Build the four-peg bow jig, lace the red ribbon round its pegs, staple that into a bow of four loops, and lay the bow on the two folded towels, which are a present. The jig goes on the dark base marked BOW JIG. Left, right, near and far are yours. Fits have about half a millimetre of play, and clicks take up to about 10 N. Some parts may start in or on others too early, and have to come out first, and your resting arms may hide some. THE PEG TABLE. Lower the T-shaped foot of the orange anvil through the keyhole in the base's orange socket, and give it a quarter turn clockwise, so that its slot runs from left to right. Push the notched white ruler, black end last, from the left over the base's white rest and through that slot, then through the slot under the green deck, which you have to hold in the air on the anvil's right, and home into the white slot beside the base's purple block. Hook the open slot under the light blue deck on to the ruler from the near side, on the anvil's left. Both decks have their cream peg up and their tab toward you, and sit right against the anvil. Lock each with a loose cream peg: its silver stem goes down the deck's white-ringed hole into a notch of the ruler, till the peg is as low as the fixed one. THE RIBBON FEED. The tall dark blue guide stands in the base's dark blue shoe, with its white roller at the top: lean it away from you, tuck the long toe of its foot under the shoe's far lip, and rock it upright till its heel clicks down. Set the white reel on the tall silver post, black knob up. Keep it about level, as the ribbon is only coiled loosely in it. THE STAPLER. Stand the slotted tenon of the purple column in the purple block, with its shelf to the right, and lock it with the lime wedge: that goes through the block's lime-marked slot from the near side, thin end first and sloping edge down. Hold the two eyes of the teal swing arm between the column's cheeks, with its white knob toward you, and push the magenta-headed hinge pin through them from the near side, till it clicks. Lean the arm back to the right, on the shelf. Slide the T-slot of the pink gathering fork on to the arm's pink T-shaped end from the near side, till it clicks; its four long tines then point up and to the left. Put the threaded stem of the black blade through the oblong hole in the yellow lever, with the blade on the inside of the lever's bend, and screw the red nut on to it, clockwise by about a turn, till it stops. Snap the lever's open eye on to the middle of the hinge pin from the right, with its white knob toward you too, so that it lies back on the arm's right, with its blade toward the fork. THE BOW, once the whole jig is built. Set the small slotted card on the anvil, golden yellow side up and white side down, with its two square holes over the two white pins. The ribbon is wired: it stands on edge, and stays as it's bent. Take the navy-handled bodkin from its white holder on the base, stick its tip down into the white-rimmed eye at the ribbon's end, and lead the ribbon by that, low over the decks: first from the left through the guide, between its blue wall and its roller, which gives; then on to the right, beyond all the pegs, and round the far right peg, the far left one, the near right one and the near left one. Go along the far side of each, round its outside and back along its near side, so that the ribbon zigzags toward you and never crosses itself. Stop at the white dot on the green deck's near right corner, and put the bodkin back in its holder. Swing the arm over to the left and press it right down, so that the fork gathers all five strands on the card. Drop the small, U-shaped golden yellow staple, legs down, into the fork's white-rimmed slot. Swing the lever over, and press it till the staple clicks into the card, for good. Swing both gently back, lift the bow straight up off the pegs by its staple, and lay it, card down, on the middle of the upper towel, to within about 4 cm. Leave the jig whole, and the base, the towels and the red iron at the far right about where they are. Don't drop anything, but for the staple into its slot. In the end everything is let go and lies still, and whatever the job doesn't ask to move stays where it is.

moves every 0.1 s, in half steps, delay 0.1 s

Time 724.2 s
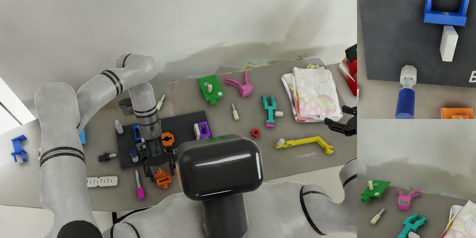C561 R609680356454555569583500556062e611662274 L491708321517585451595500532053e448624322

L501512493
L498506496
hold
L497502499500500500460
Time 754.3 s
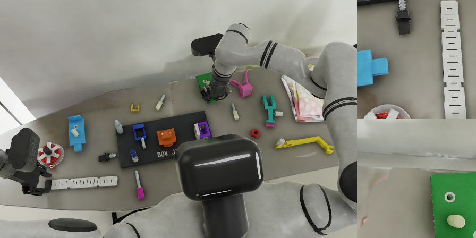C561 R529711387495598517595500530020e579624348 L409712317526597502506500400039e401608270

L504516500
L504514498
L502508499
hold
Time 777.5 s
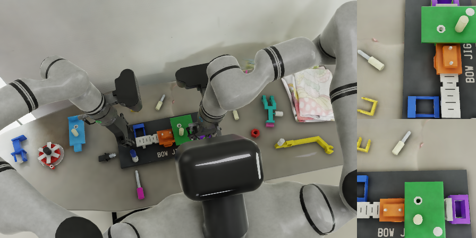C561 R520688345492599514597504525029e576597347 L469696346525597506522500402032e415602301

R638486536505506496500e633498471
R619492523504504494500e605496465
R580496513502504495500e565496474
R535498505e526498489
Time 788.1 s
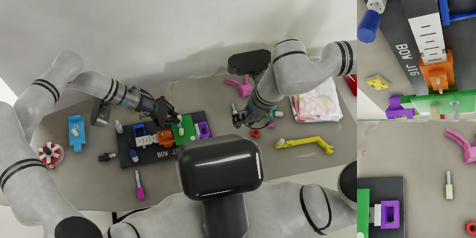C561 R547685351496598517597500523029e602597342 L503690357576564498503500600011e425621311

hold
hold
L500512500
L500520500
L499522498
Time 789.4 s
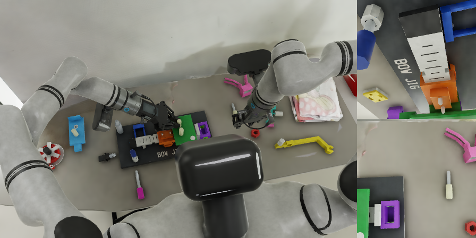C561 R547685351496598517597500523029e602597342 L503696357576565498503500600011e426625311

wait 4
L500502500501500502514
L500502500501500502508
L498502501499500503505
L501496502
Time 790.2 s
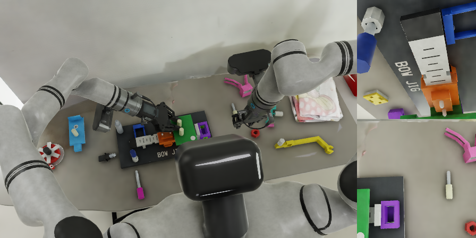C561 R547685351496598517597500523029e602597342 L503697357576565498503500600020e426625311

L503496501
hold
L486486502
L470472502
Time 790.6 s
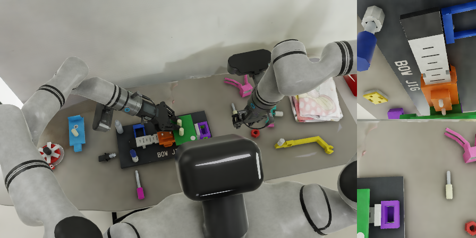C561 R547685351496598517597500523029e602597342 L503696357576565498503500600019e426625311

L462466503
L460466504
L477480501
L492492501
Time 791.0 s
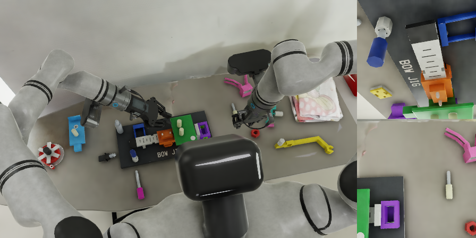C561 R547685351496598517597500523029e602597342 L496691357576566498502501600019e424622310

hold
hold
hold
L498500501502500499500e497504497
L490500502507500497500e488506488
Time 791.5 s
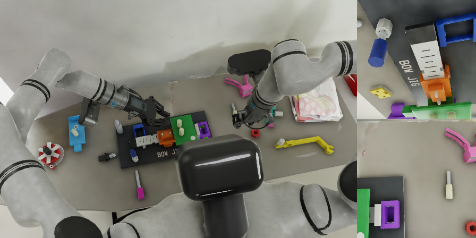C561 R547685351496598517597500523029e602597342 L495690357575566498502500600019e423621310

L477506503513498494500e473510473
L466504506521494493500e459512457
L454504505527492493500e450512441
L439504505531490495500e447512427
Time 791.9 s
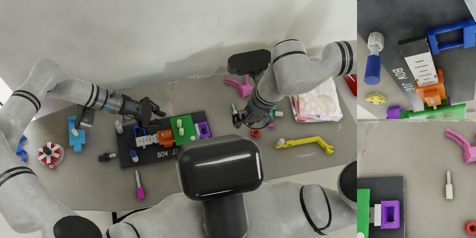C561 R547685351496598517597500523029e602597342 L491690358578562506502487599019e418623303

L427504503537488499500e445510413
L420502497541488504500e445504399
L412502488542486510500e452496390
L409498481542486517500e460488382
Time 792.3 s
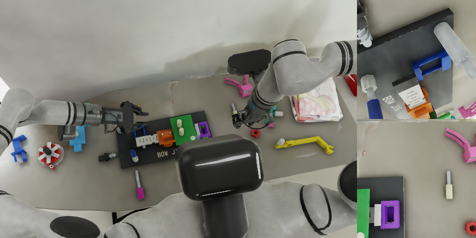C561 R547685351496598517597500523029e602597342 L478690358577557528496460591019e407624285

L405498472540486522500e470480380
L408498464538488527500e481470382
L417496455535490531500e492462386
L428494449532492534500e502454394
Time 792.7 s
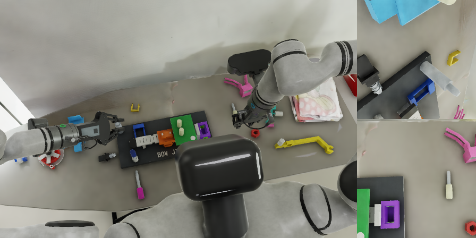C561 R547685351496598517597500523029e602597342 L462688352566556550500433574019e402620262

L437494445527496536500e509448405
L447494444520498537500e515446419
L462496447515500535500e519446433
L473498448512502532500e520448446
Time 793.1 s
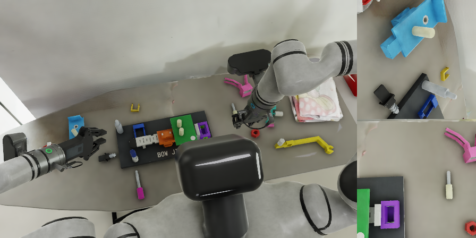C561 R547685351496598517597500523029e602597342 L452686341551559562518422560019e404610244

L481498456509504526500e519454459
L486498463507504521500e517460469
L493498473505502515500e515470478
L495498485501500508500e508482488
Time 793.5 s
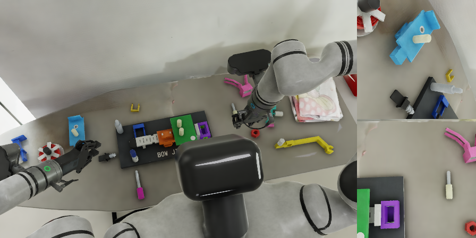C561 R547685351496598517597500523029e602597342 L449685334543563565533422553019e407602236

L496500495e505492496
hold
hold
hold
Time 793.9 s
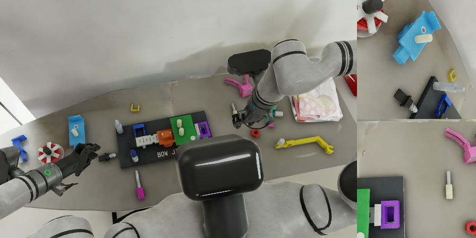C561 R547685351496598517597500523029e602597342 L449685332541564565535423553019e408600235

hold
L494500502502500504500e501496502
L482506508504498509500e500500500
L469514514509496516500e499508498
L452520521515496524500e498518496
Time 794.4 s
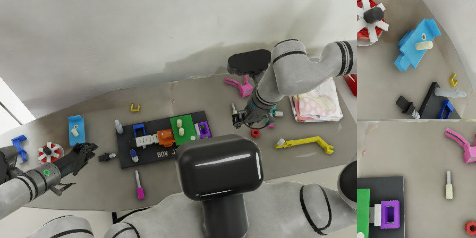C561 R547685351496598517597500523029e602597342 L447685332538564566538424552019e408600235

L440524524518494531500e498524496
L427528523517494539500e498528496
L421528519516494543500e498530496
L413526516515496550500e498534496
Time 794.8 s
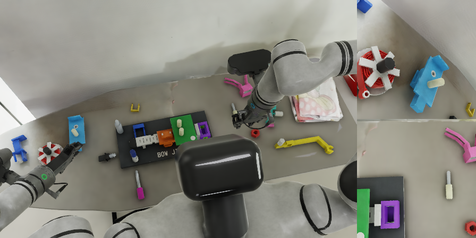C561 R547685351496598517597500523029e602597342 L432692337518563575556431545019e408605234

L413526505512494552500e500536496
L413524496508490549500e500536496
L420520491505494552500e501536497
L426514486503496553500e502534499
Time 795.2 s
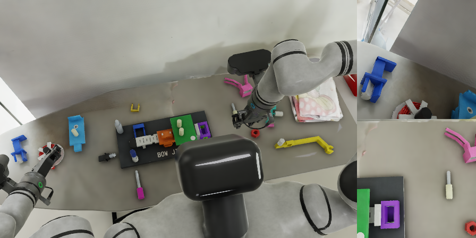C561 R547685351496598517597500523029e602597342 L416697337495560579576451542019e408610234

L435510480500496550500e504532498
L443504479498498545500e504528498
L454502479495498539500e504524498
L463500481495498533500e502522499
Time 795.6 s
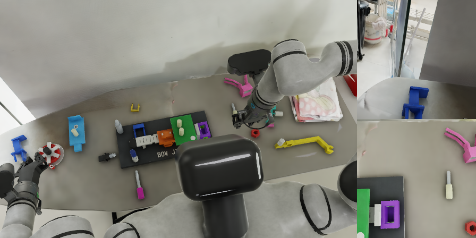C561 R547685351496598517597500523029e602597342 L401699333472555579588482544019e408616233

L477500486496498521500e502518499
L488498492498498512500e502510499
L497500497e500506500
hold
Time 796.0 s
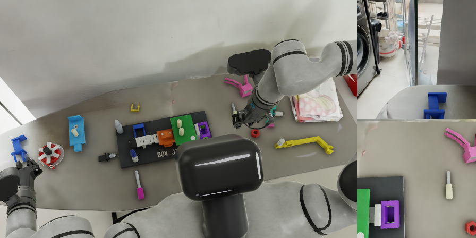C561 R547685351496598517597500523029e602597342 L395699329461551576589500546019e408619233

L503500503
hold
hold
L481520512500500500531
L460538524500500500531
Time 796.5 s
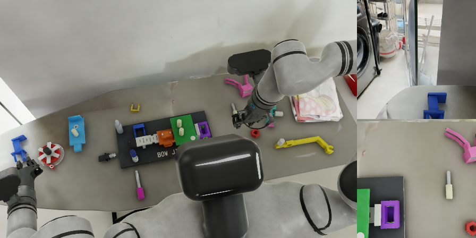C561 R547685351496598517597500523029e602597342 L395699329461551577589500546019e408620233

L463534525502500499521
L473526529
L475526528
L479522527
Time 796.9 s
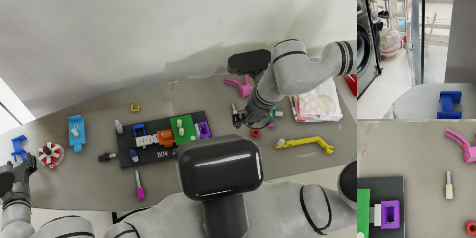C561 R547685351496598517597500523029e602597342 L388707333461551576589500546049e408624236

L486518523
L490512522
L493508518
L496504511
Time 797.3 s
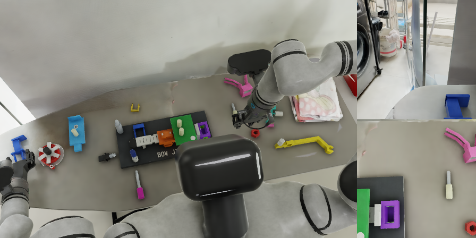C561 R547685351496598517597500523029e602597342 L384711338461551577589500546049e407628240

L496504511
L494506511
L495506513
L495508513
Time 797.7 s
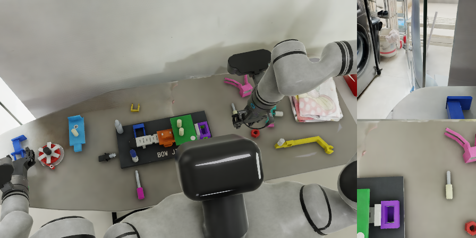C561 R547685351496598517597500523029e602597342 L383712340461551577589500546049e407630242

L497506512
L499504507
hold
L498500501500500500460
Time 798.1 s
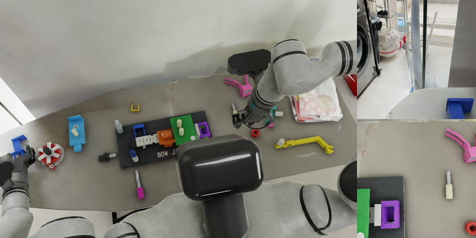C561 R547685351496598517597500523029e603597342 L382713342461551577589500546049e407631243

L500500500500500500460
L500500500500500500462
L500500500500500500465
L500500500500500500465
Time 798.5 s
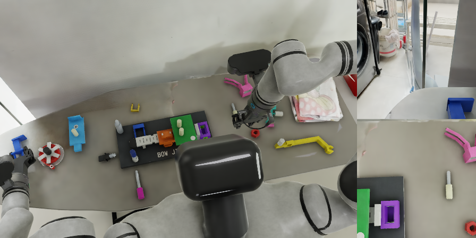C561 R547685351496598517597500523029e603597342 L382713342461551577589499546036e407630243

L500500500500500500465
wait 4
L498470501
L498440501
L493452499
L490482498
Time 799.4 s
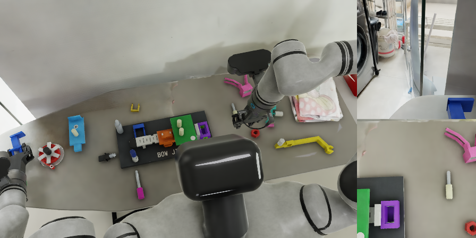C561 R547685351496598517597500523029e603597342 L383708342462551577589498545036e406626243

hold
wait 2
L500500500e500500500
L505500507500500496490e499498503
L512498517504502489490e496494506
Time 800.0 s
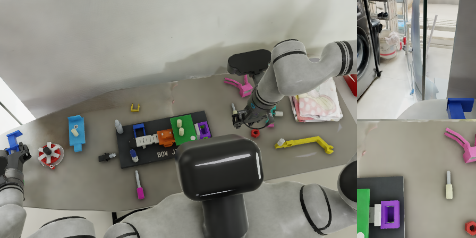C561 R547685351496598517597500523029e603597342 L382706342461551577589499546036e405624243

L516494528506504484490e496492511
L521492532505506481490e495488513
L526488541505504476490e494486516
L530488544505504472490e491484519
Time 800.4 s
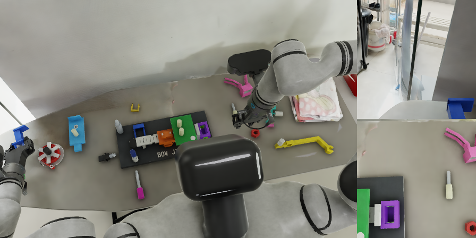C561 R547685351496598517597500523029e603597342 L386705347470553579589485544036e404622245

L536486543505506467490e492482521
L538482542501506467490e492478521
L542478543498506466490e492478523
L546476541499504461490e493476525
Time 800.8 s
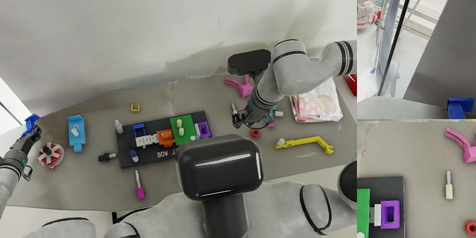C561 R547685351496598517597500523029e603597342 L394702356486557581583463541036e403618249

L547474534496502460490e494474527
L548470529491502460490e494470527
L548466525490502461490e496470526
L547462517485500461490e497470523
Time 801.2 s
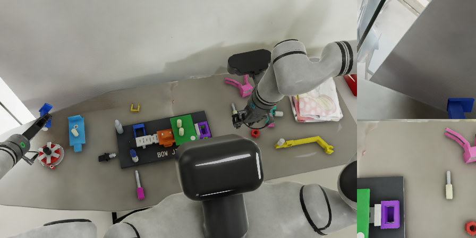C561 R547685351496598517597500523029e603597342 L404698362505562578569441543036e401613254

L548458510482498460490e499470522
L543458503481498467490e499468522
L544458496478494464490e501470522
L541454493478494468490e502470521
